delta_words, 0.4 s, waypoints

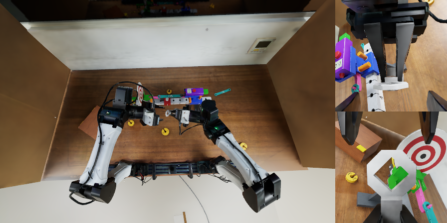R 15 626 226, -93 23 28, 14 -47 87, 14. L -35 581 206, 88 46 12, -14 50 -86, 54. Camera 909, -1 94 35, 100 1 0

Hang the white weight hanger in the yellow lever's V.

R right 0 close 14 L right 21 down 15 away 6 tipnear 1 ccw 2 tipleft 1 close 1
